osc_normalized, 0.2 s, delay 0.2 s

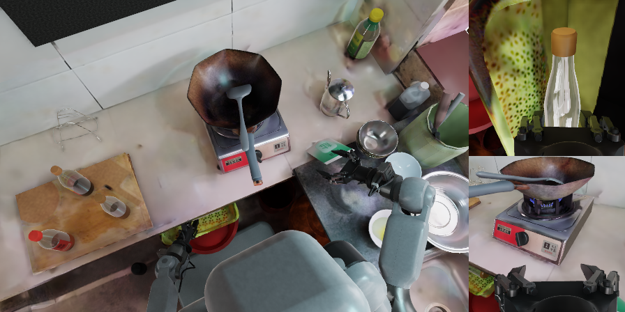R 293 -445 206, 73 33 -59, 40 -92 -2, 89. L 401 25 -143, 62 -57 -53, 61 -6 79, 54. Camera 93 -4 1312, 30 -15 -94, -45 -90 0

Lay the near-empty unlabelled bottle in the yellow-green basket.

[0.000, 0.000, 0.000, 0.000, 0.000, 0.000, -1.00, 0.048, -0.003, -0.053, -0.001, -0.019, 0.003, 0.69]
